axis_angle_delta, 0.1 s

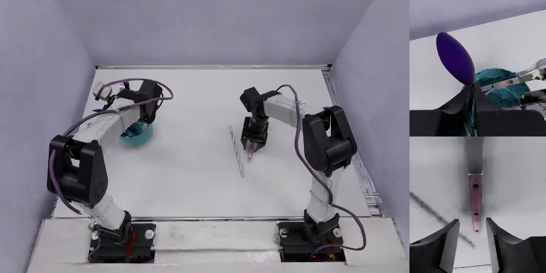R 316 -143 25, 3 -1 -100, -26 -97 0, 35. L 354 353 176, 32 87 -38, 95 -31 10, 3. Camera -110 43 857, 50 -1 -87, -1 -100 0

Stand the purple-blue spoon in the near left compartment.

right position: -0.4 -0.3 -1.1; rotation: -0.19 0.78 0.60 0.5; gripper: 3.6
left position: 0.0 -0.5 -2.0; rotation: 0.03 0.02 -1.00 1.0; gripper: 0.0
